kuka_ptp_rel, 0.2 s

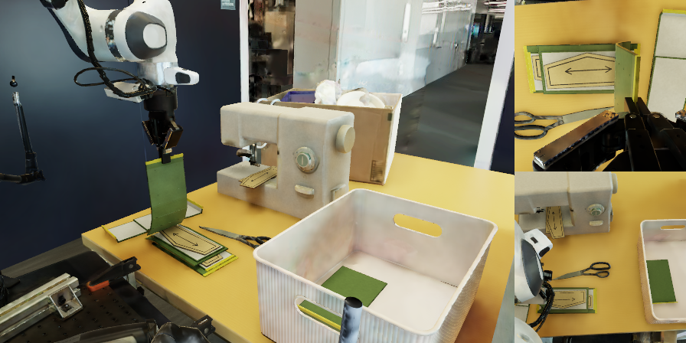R joints 18 9 8 -126 -3 134 23, 489 230 218, -2 -2 -100, -8 100 -2, 4. Camera 73 -566 493, 63 70 -33, 75 -66 0

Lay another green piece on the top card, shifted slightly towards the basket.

PTP_REL {A1 -1.14, A2 0.35, A3 -0.66, A4 -1.34, A5 0.53, A6 1.74, A7 -2.18}
GRIP(0.0)
